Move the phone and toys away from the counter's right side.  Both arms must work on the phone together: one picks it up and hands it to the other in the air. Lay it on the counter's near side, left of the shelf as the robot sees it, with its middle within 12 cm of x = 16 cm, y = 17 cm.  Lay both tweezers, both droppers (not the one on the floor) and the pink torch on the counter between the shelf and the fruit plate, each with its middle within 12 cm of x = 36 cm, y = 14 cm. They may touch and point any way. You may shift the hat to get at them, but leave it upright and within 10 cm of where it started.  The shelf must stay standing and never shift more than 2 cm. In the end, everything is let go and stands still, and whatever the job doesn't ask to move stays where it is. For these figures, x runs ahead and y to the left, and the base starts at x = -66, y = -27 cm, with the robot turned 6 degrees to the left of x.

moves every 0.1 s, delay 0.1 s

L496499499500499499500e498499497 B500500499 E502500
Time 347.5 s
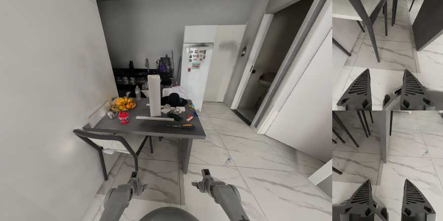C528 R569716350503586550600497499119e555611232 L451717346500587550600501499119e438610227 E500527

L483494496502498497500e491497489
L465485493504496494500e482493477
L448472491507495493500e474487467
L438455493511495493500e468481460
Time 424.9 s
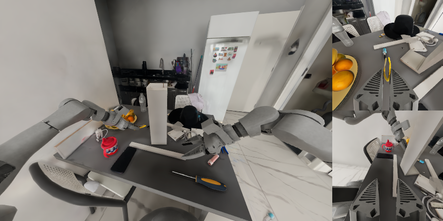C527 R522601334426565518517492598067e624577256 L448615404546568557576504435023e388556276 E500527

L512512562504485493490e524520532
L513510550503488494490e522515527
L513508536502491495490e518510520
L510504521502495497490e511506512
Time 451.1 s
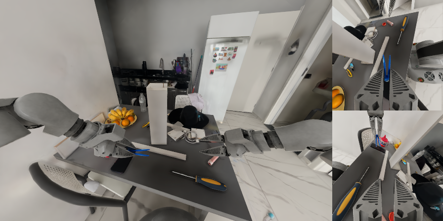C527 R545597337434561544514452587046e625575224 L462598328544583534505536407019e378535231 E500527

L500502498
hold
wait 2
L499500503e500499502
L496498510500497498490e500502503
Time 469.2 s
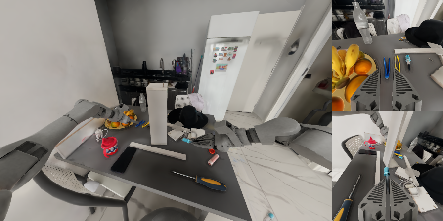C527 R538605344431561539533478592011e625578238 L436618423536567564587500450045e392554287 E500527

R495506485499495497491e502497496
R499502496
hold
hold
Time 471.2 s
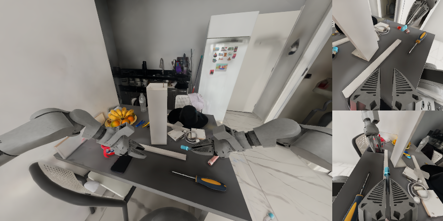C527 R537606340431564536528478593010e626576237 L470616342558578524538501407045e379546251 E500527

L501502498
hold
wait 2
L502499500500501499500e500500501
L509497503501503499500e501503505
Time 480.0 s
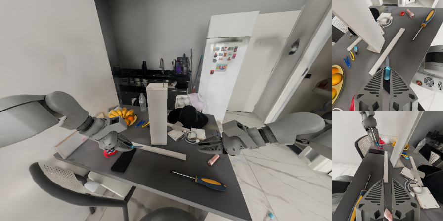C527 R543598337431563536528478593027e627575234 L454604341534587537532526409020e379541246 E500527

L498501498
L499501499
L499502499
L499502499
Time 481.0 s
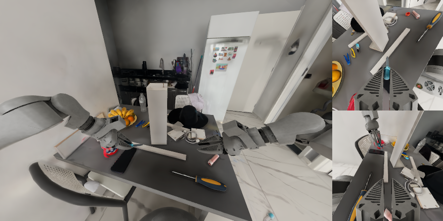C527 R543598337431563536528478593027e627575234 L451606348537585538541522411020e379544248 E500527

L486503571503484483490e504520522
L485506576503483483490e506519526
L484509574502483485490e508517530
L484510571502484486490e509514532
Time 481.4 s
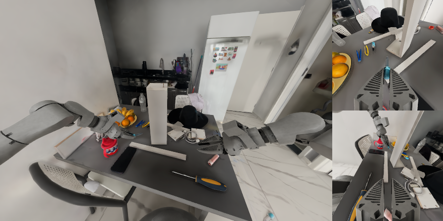C527 R543598337431563536528478593027e627575234 L445613375545576548563511423020e381551257 E500527

L484510564502485488490e509511530
L486510554501487491490e509507527
L490507541501490494490e507504522
L494500527501494497490e505502514
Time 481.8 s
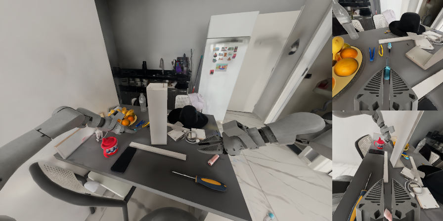C527 R543598337431563536528478593027e627575234 L439621398544569557579501439020e384556268 E500527

L498497512501498499490e502500506
L500497505
L500499502
L500498502
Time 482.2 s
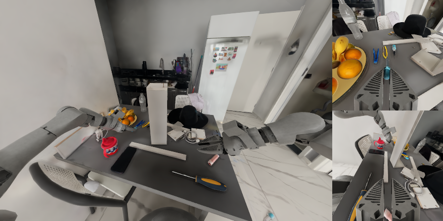C527 R543598337431563536528478593027e627575234 L438621401543569558580500440020e385556270 E500527

L500498502
L501498502
hold
hold
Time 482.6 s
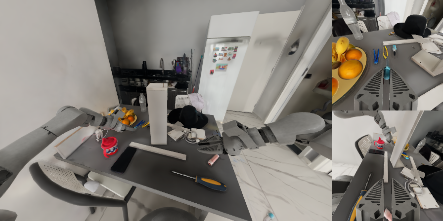C527 R543598337431563536528478593027e627575234 L438620402543568559580501440020e385556271 E500527

hold
L501507500e501504499
L502521500e502509499
L501528499e503510498
L499519498e501507498
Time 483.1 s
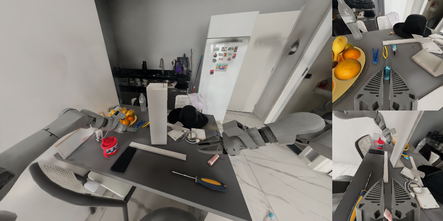C527 R543598337431563536528478593027e627575234 L439625402544568559580500440020e386558271 E500527

L498507499
L498502500
L498501500
L498501500
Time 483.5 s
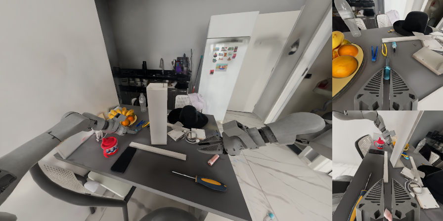C527 R543598337431563536528478593027e627575234 L439627402544568559580500440020e386559270 E500527

L498501500
hold
hold
L500500499500500500527
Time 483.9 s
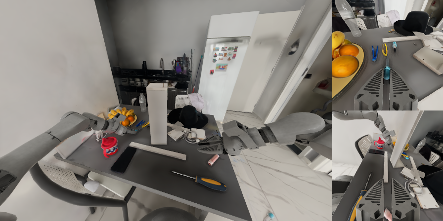C527 R543598337431563536528478593027e627575234 L439627402543568559580501440020e386559270 E500527

L500499499500500500527
L498494497500500500522
L496489495
L497488493
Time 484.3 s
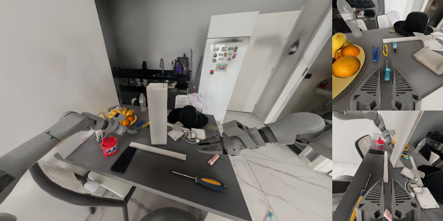C527 R543598337431563536528478593027e627575234 L438625402543568560580502440044e386558270 E500527

L497489492
L497488492
L497489492
L497489492
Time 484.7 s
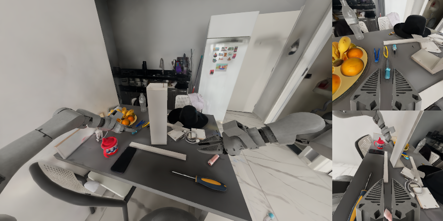C527 R543598337431563536528478593027e627575234 L436620400543568560580502440044e384556268 E500527

L498493494
L500498496
L502500497
L502500498
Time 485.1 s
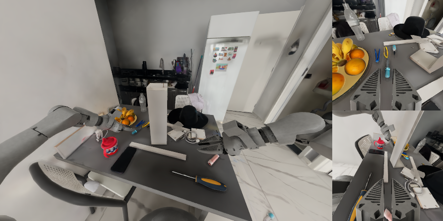C527 R543598337431563536528478593027e627575234 L435617398543568560580502440044e383554266 E500527

hold
hold
hold
hold
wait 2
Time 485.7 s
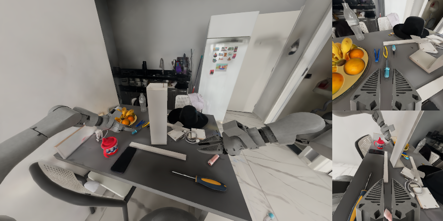C527 R543598337431563536528478593027e626575233 L436617398543568559580501440044e383554266 E500527

R502499501500502501500e499502497
R507495503500505505500e494507488
R517490505500510510500e488514476
R530488507500516513500e481519463
R546490507500521516500e474519452
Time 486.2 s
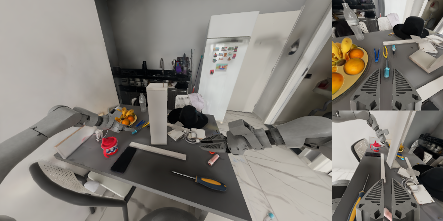C527 R548595340430556544540480590027e623578227 L436617398543568559580501440044e383554266 E500527

R560495502500524516500e468516445
R573501495499527515500e464511442
R580507486498528513500e461505443
R581511478497527510500e462499448
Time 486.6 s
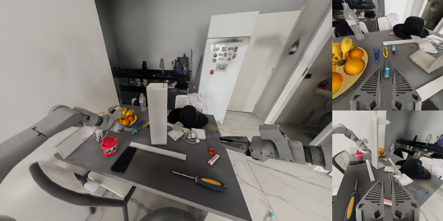C527 R578592340442541570574492566027e610583205 L436617398543568559580501440044e383554266 E500527

R573512473497524507500e465495456
R558511474497519504500e472493466
R535508481498512503500e482495480
R514504491499505501500e492497492
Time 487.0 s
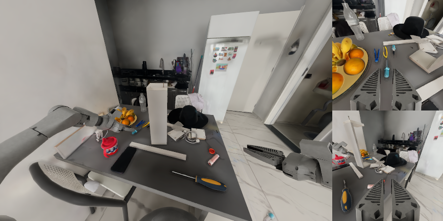C527 R602595331459540582590500544027e599582191 L436617398543568559580501440044e383554266 E500527

R503501498
hold
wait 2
L503498497e499499498
L510493489500500499500e497496492
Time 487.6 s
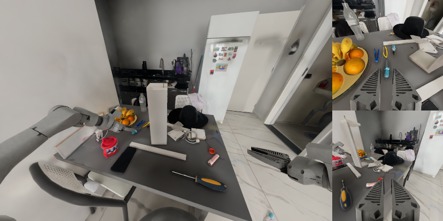C527 R603595330461540583590500543027e598582189 L436617397544568559580501440044e383554266 E500527

L520489476499501499500e495492485
L530491460497502501500e493488481
L538496446496504503500e493484478
L541504433494507505500e494481478
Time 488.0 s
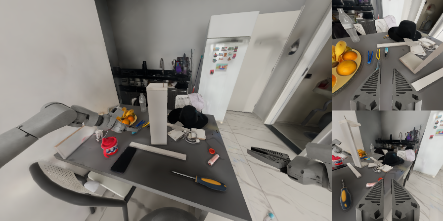C527 R603595330460540583590500543027e598582189 L446610387545568558579499439044e381550260 E500527

L540513425492509507500e495479482
L534517426492509509500e497480486
L525517436493508508500e498484490
L514514458495505506500e499490495
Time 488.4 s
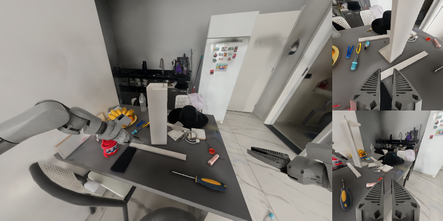C527 R603595330460540583590500543027e598582189 L463613356545577545571500429044e379542253 E500527

L504509482497502503500e500496499
L500503497
hold
L499499502
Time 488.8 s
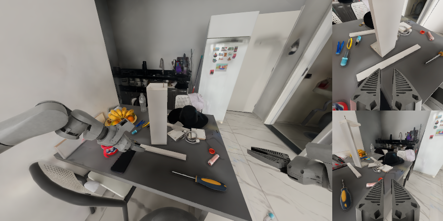C527 R603595330460540583590500543027e598582189 L465615351544580542569499428044e379541253 E500527

L499499502
L499499502
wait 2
L503501500e500505499
L512504500501500498500e501512502
L528505500502500495500e502521506
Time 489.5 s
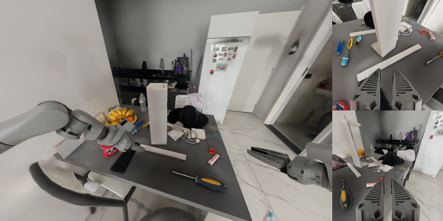C527 R603595330460540583590500543027e598582189 L466616352544579542570500428044e380543254 E500527

L544506499502500493500e504529513
L558500498503501492500e508533520
L567492497505503492500e511534526
L574486493505505492500e515534531
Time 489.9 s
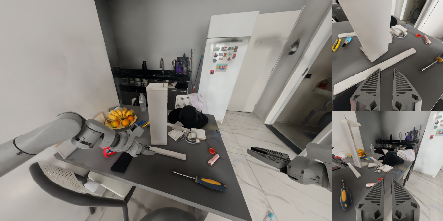C527 R603595330460540583590500543027e598582189 L483620349550576543569495428044e382553259 E500527

L575481488505506493500e519530535
L570476486505507494500e520525534
L560476484505507495500e519519531
L546479486505506496500e516512523
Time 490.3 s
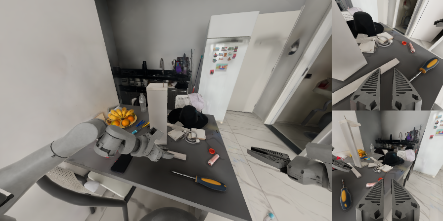C527 R603595330460540583590500543027e598582189 L513616342559569541561494421044e389564273 E500527

L529485490503504497500e510507514
L513491497e504503506
L505496500
L502498500
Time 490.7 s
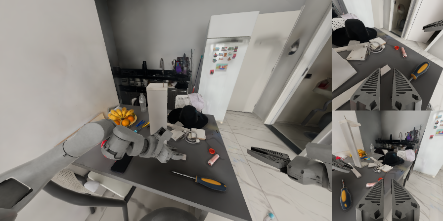C527 R603595330460540583590500543027e598582189 L520613339562567541558495419044e393567278 E500527

L501498500
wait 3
L507499502e504504503
L522501507500500497500e514511514
L543502511500501495500e527519525
L562503512502502495500e541521536
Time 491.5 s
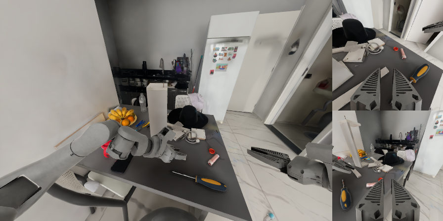C527 R603595330460540583590500543027e598582189 L526614340564566540558493419044e397570282 E500527

L576501508504505496500e553519543
L580500501505507498500e559512543
L575500495506507500500e558505539
L561498492507507501500e549499530
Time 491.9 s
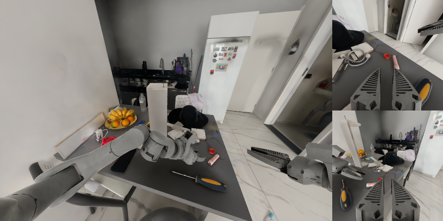C527 R603595330460540583590500543027e598582189 L554618340568563537551494414044e415576296 E500527

L539496495506505501500e532497518
L517496500503502500500e514498508
L504497503
L500499502
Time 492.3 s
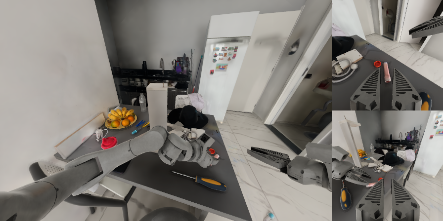C527 R603595330460540583590500543027e598582189 L568618338570562536546500411044e428576303 E500527

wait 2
L506510504500499501500e507503501
L515530509499498502500e517507501
L518535507e519508501
L510519503e511505500
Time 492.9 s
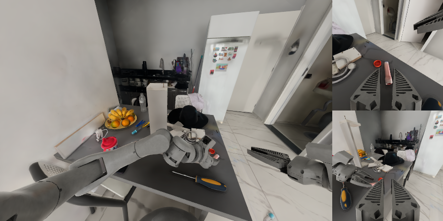C527 R603595330460540583590500543027e598582189 L572626341568563538548501412044e431577304 E500527

L503505500
hold
hold
hold
L500501500500500501460
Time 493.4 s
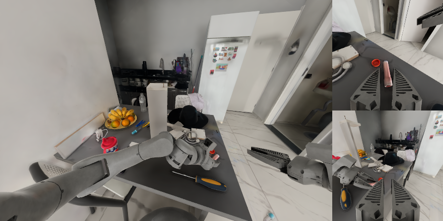C527 R603595330460540583590500543027e598582189 L573628341568563537548500412044e433578304 E500527

L500500500500500501460
L500500500500500501475
L499501499500500500478
L499501499500500500478
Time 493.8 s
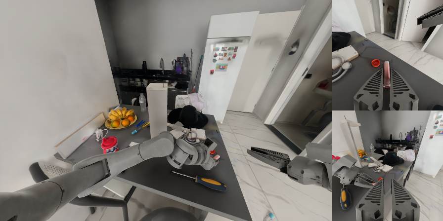C527 R603595330460540583590500543027e598582189 L573628341568563537548500412022e433578304 E500527

L500500500500500500478
L500494500
L500488500
L500485500
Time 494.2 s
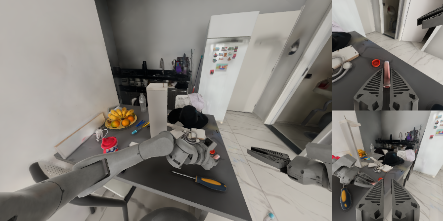C527 R603595330460540583590500543027e598582189 L572626341568563537548500412022e433578304 E500527

L501484499
L501484499
L501483500e502487510
L501485500e500485510
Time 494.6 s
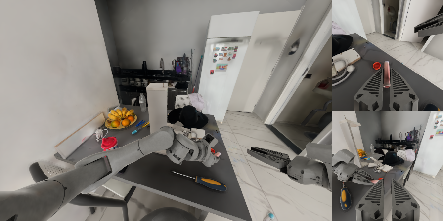C527 R603595330460540583590500543027e598582189 L573620340568564537548500412022e434576306 E500527

L500490503
L500496502
hold
hold
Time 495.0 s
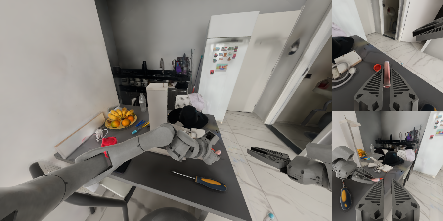C527 R603595330460540583590500543027e598582189 L573618341568563537548500412022e433574307 E500527

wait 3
L497499501499499500490e498501499
L487498504497497498490e489504494
L474496510495495496490e475507487
L460498510492493496490e464510479
L447499511492492495490e455510471
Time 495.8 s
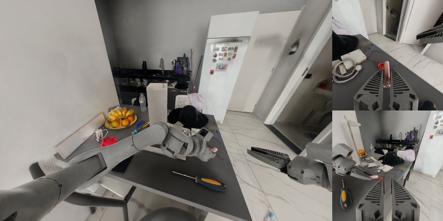C527 R603595330460540583590500543027e598582189 L566615344569562538553494415022e427575304 E500527

L435502509492491496490e448507462
L427505502493491498490e446501456
L424506496494492500490e446494452
L426507487495495503490e449486450
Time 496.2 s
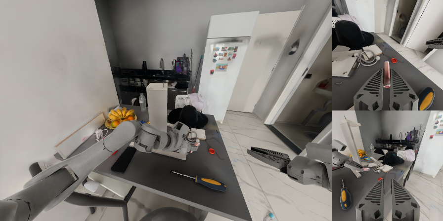C527 R603595330460540583590500543027e598582189 L540611349568561542563483424022e407575289 E500527

L430508479497497505490e454479451
L437509472498498507490e459473452
L448512465498500509490e467469458
L459511465499502509490e475469466
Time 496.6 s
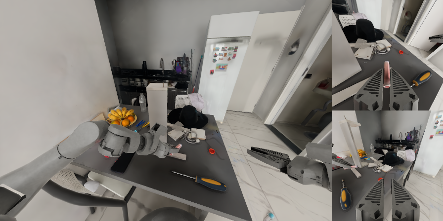C527 R603595330460540583590500543027e598582189 L514610343562565544567485428022e390567271 E500527

L468510466499504509490e482471473
L478511470498504508490e488477482
L487508481498502505490e494486490
L494505492e497494495
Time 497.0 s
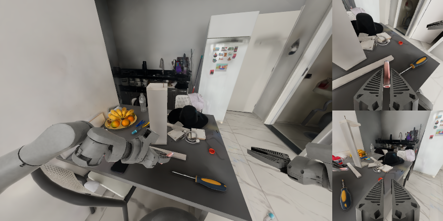C527 R603595330460540583590500543027e598582189 L503612331556572541566491425022e383557262 E500527

L497503497
L499502499
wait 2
L493502503501499501490e499500495
L477504514504495504490e497498489
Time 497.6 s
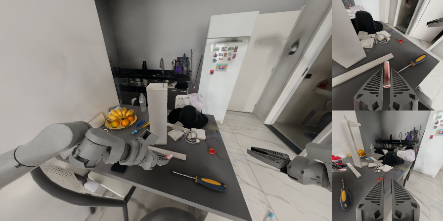C527 R603595330460540583590500543027e598582189 L502612331555572541566492425022e382555260 E500527

L456509525507490509490e495494482
L439511530509487514490e495490477
L429507530511486516490e494487475
L427501527512487516490e495485474
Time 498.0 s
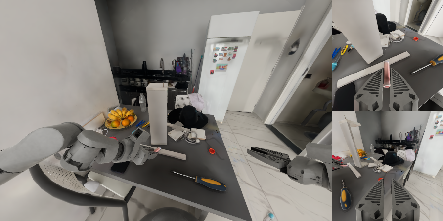C527 R603595330460540583590500543027e598582189 L482612343538572558577511437022e381552254 E500527

L434500518509489516490e496484478
L449500510506492513490e497486486
L468496507505495509490e498490491
L487502500501498504490e499496495
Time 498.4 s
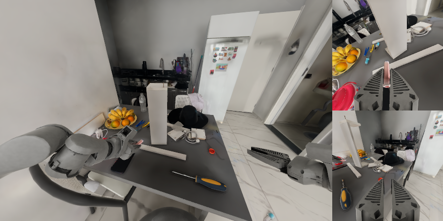C527 R603595330460540583590500543027e598582189 L459610352515568572581534451022e379547246 E500527

L497501499
hold
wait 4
L498501504500499499490e500505499
L496502517500498496490e501511501
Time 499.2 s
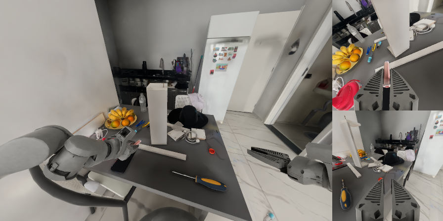C527 R603595330460540583590500543027e598582189 L457610352513568572581535452022e379547246 E500527

L493501535500496491490e502516506
L490500551501494488490e504520512
L490500561501494486490e506523518
L492500566501495485490e508524524
